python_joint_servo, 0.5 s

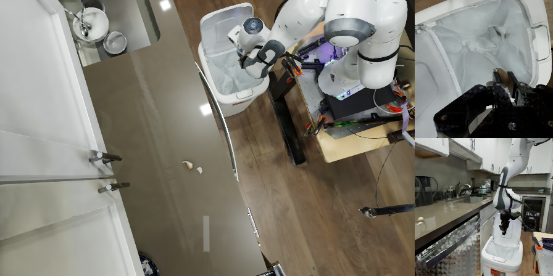R joints -20 25 -8 -148 24 172 -34, 351 -234 -189, -1 -1 -100, 28 96 -1, 16. Camera 668 222 1149, -4 -11 -99, -95 30 0
arm.servo_j([-0.344, 0.436, -0.146, -2.581, 0.418, 3.002, -0.597])
arm.gripper.move(0.016)

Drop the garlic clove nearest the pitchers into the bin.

arm.servo_j([-0.382, 0.450, -0.115, -2.565, 0.443, 3.007, -0.625])
arm.gripper.move(0.052)
